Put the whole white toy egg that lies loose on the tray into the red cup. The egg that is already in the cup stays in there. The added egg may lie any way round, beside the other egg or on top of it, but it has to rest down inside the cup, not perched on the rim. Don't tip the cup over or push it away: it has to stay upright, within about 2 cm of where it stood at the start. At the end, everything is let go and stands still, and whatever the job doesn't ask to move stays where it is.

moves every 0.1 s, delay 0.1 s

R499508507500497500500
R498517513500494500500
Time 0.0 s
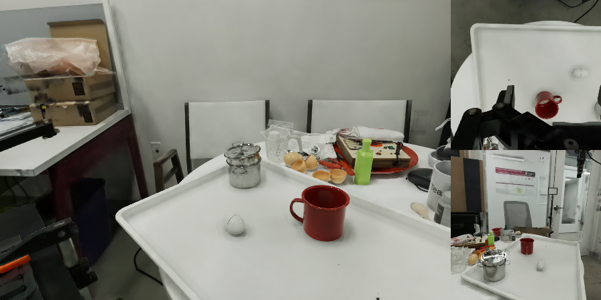C523 R503493327500600499434501575087e396401278

R497535529500486500500
R497551541500479500500
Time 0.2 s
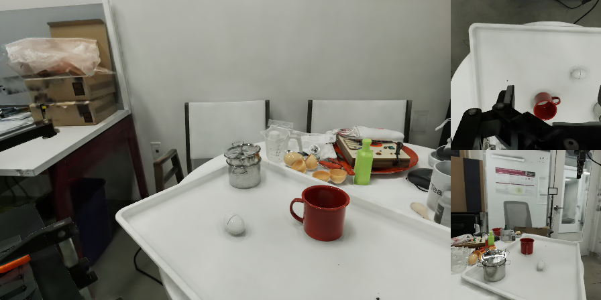C523 R502495328500600499432501573087e397400279

R496564550500471500494
R495571554500466500494
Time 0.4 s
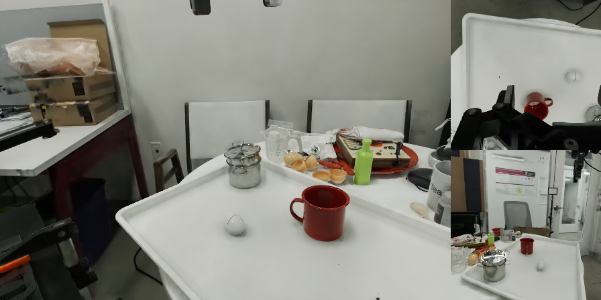C523 R501505336501600498422502562086e402399282

R495573555501460501492
R496574555501457501500
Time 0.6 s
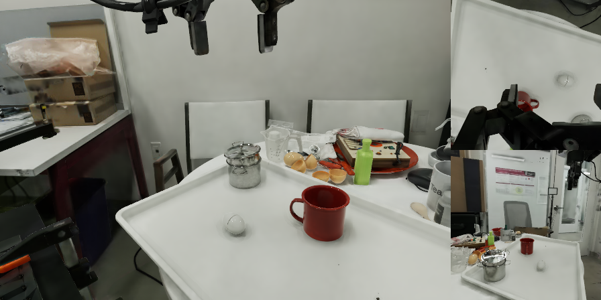C523 R500516344501600498411502546081e409399286

R497574553501454501494
R498575552501452501500
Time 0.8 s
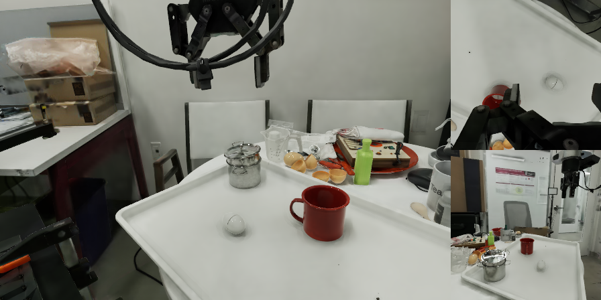C523 R499526352501600499403502524077e416399293

R499576551501452501494
R500577550501452501500
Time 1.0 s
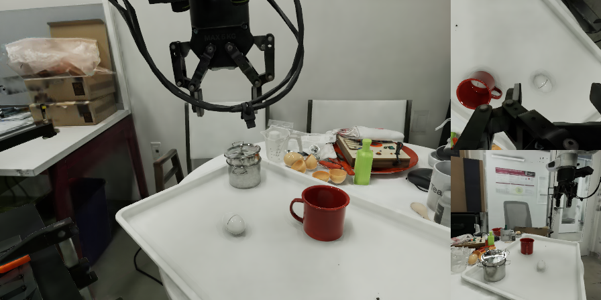C523 R497538359501600499400501499074e423400302

R502578549500455501493
R504580549500457501500
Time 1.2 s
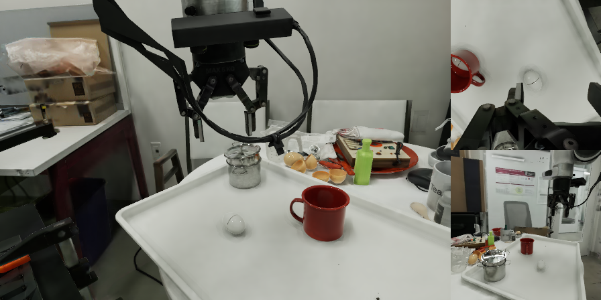C523 R496549365501600499403500475070e430403311

R505583546500463500495
R506585543501467500500
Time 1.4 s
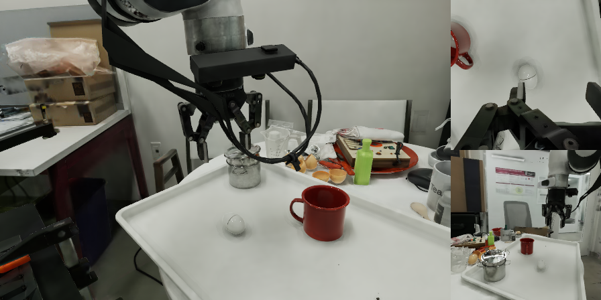C523 R495560371500600499410500456067e437409321

R507579534501476500500
R508572526501482501500
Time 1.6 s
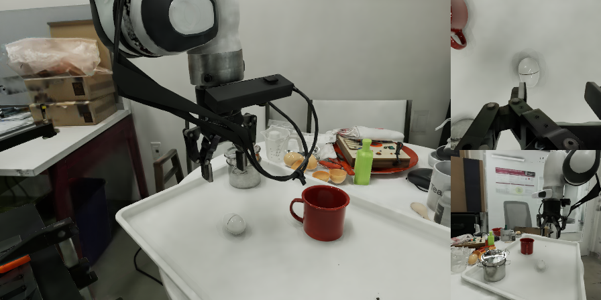C523 R494572376500600499418499443065e444416329

R510555518502489500500
R511540513502494500500
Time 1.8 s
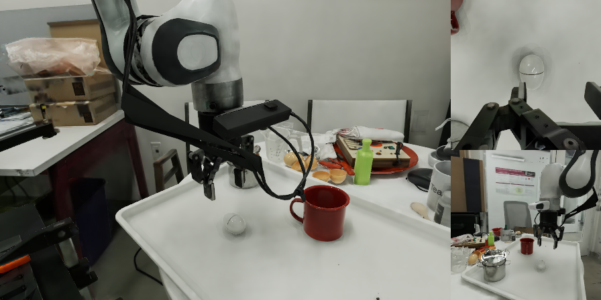C523 R494582378500600498422498438065e449422335

R510522509502497499500
R509509508502498499500
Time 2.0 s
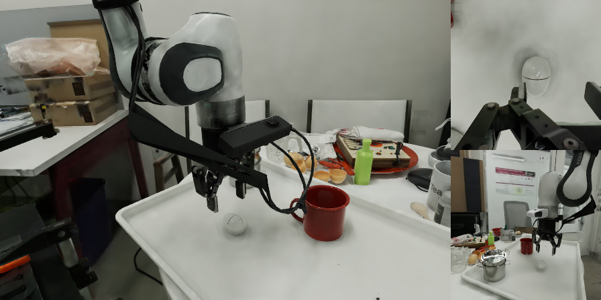C523 R494587379499600498422498437065e452426338

R507501507502498499500
R506498506
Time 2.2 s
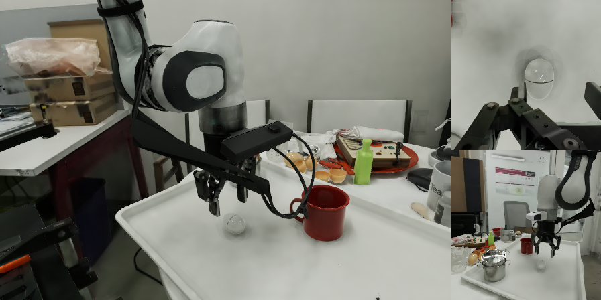C523 R495588380500600498422499437065e452427338

R505498505
R504499504
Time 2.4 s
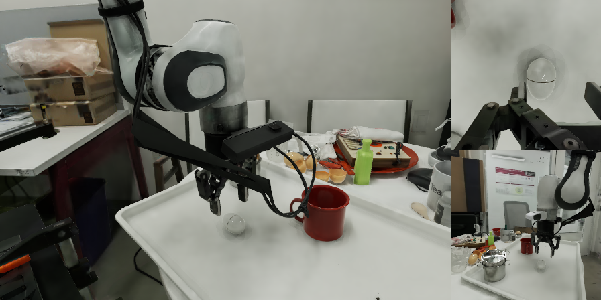C523 R495588380500600499423499437065e452427338

R504499503
R503500501
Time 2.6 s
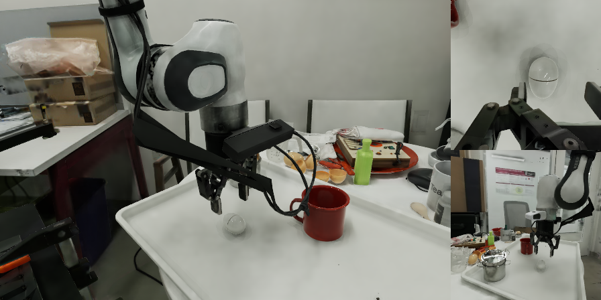C523 R496587381500600499423500436065e453427338

hold
hold
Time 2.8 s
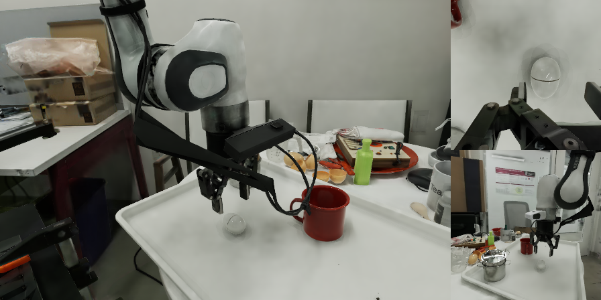C523 R496587381500600500423500436065e453427338

hold
hold
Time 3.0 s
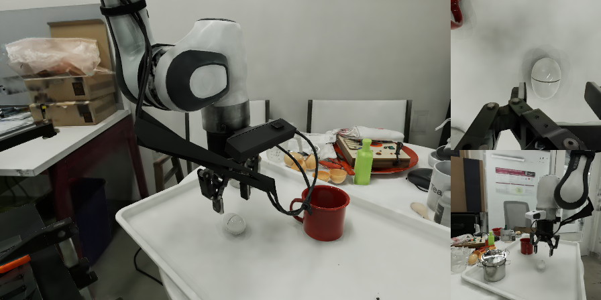C523 R496587381500600500423500436065e453428338

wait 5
R501506502
R501513504
R501523504500501500500
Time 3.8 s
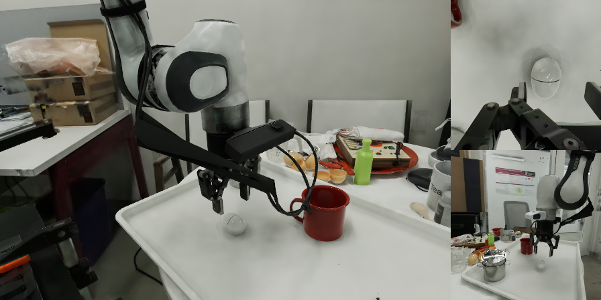C523 R496588381500600500424500435065e454428338

R501530504500502500500
R501531504
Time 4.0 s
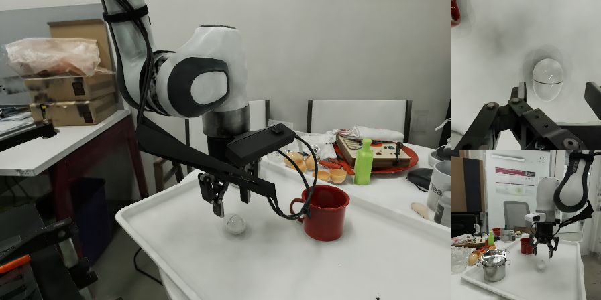C523 R496592381500600500424500435065e455431340

R501529503
R501522503
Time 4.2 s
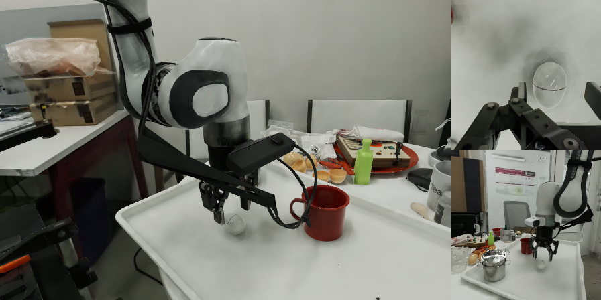C523 R496596381500600500424500435065e457434341

R501515503
R501508503
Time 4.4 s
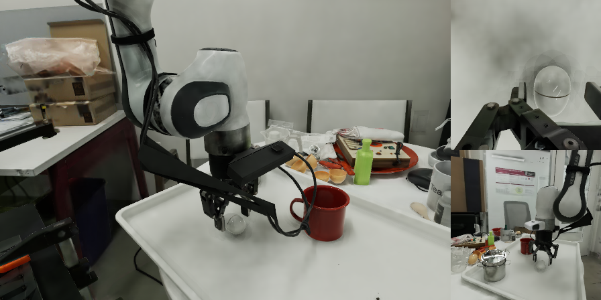C523 R496599381500600500424500435065e458437343

R501503503
R501500503
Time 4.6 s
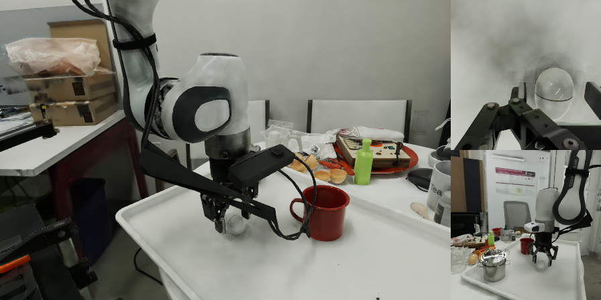C523 R497600381500600500424500435065e458438343

R501499502
hold
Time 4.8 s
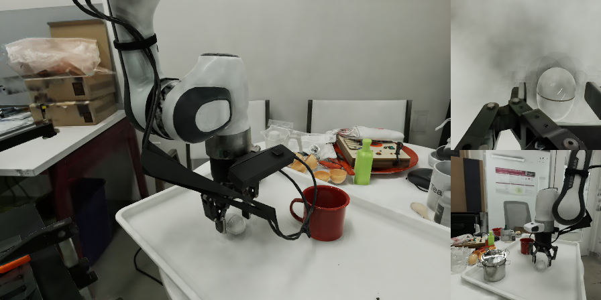C523 R497600382500600500423500436065e458438343

hold
hold
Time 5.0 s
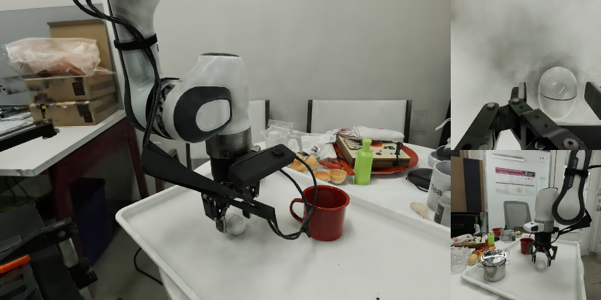C523 R497600382501600500423501437065e458438343

hold
R499499499500500501460
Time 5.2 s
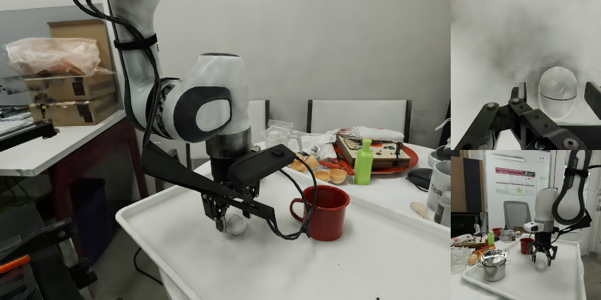C523 R497600382501600500422501437065e458438343

R499499499500500501460
R499499499500500501460
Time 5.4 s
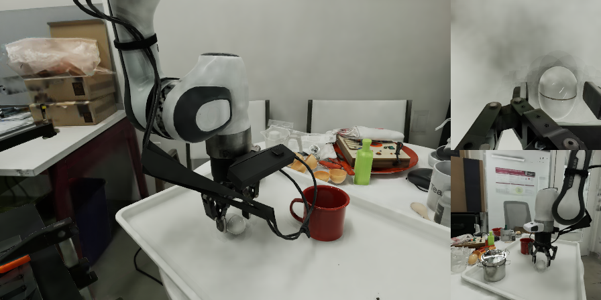C523 R497600382500600500422501437052e458438343

R499499499499500500460
R499499499499500500460
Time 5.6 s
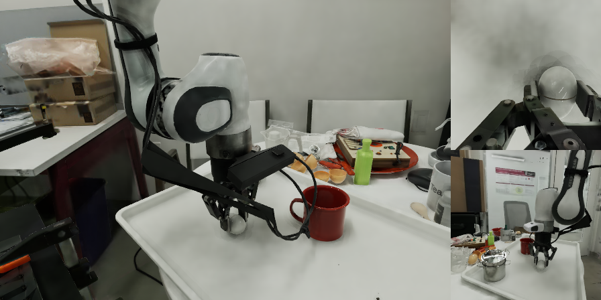C523 R497600382500600501422501437039e458438343

R499499499499499500462
R499499499499499500462
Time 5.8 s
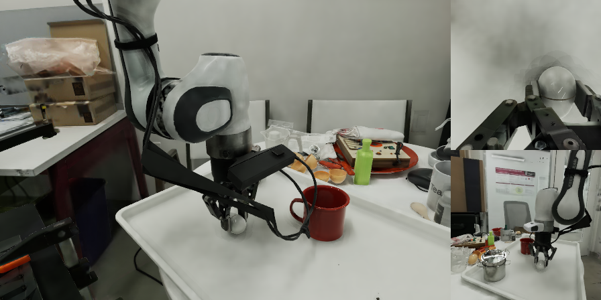C523 R497600382500600501422501437039e458438343

R499499499499499500462
hold
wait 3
